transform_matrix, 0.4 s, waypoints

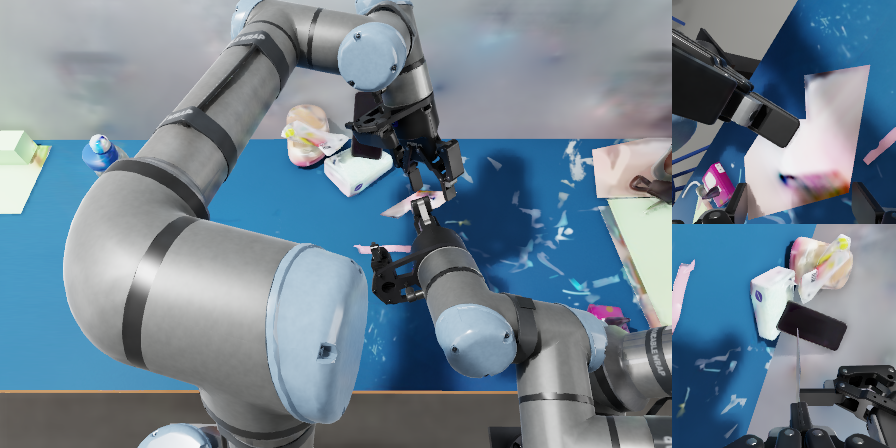R 378 -68 242, 85 6 -52, 48 32 82, 2. L 421 -95 235, -47 -32 -82, 61 55 -57, 74. Camera -19 59 913, 49 1 -87, 1 -100 -1
right matrix: -0.217 0.478 0.851 0.378 0.945 0.321 0.061 -0.068 -0.244 0.817 -0.522 0.242; gripper: 0.002
left matrix: -0.636 0.609 -0.475 0.421 0.769 0.551 -0.323 -0.095 0.065 -0.571 -0.819 0.235; gripper: 0.074

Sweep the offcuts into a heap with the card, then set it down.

right matrix: -0.216 0.478 0.851 0.379 0.945 0.320 0.061 -0.068 -0.244 0.818 -0.521 0.242; gripper: 0.000
left matrix: -0.639 0.628 -0.443 0.422 0.767 0.564 -0.305 -0.071 0.058 -0.535 -0.843 0.265; gripper: 0.088
